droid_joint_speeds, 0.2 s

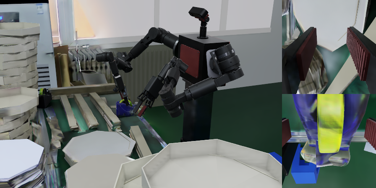R joints -67 62 91 -107 63 130 49, 326 -316 93, -29 0 -96, -1 -100 1, 84. L joints 20 95 -20 -107 -30 135 -37, 395 137 214, 66 21 -72, -68 -23 -70, 38. Camera 938 1678 920, -32 -88 -34, -94 34 0

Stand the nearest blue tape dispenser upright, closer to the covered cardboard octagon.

[0.44, -0.05, 0.17, 0.10, 0.24, 0.45, 0.14, 0.00, 0.00, 0.00, 0.00, 0.00, 0.00, 0.00, 0.00, 0.53]
